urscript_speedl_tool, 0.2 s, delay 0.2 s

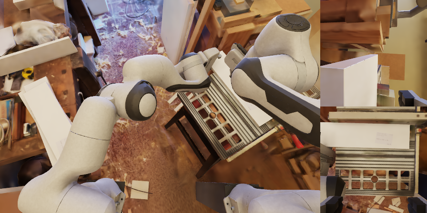R 288 586 318, 1 100 -1, 52 -1 -86, 77. L 298 831 591, 88 20 44, 16 -98 12, 63. Camera 852, 0 93 37, 100 0 0

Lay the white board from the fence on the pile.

speedl(in_tool([0.000, 0.000, 0.000, 0.00, 0.00, 0.00]), a=5) # right
rq_move(0) # right
speedl(in_tool([0.013, -0.010, -0.037, -0.10, -0.31, 0.06]), a=5) # left
rq_move(41) # left
